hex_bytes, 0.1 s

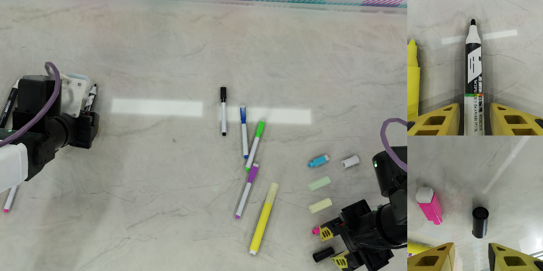R 226 711 58, -39 91 -15, 39 2 -92, 27. L -242 738 311, 10 83 55, 98 0 -18, 25. Camera 755, 0 94 35, 100 0 0

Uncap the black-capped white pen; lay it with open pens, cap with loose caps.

7887987B87F87CB807B5086B86F79F8167FC7E5BF0
